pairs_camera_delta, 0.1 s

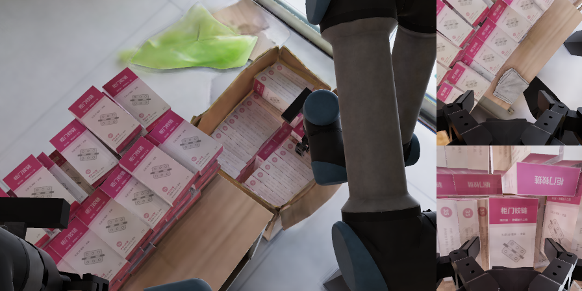R 258 -25 1320, 15 19 97, 67 -74 5, 85. L -199 182 619, 1 38 93, 100 2 -2, 85. Camera 1462, 0 -35 -94

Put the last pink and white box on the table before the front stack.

R: position x=+2 y=+2 z=+7 grip=+1 | L: position x=+0 y=+0 z=+0
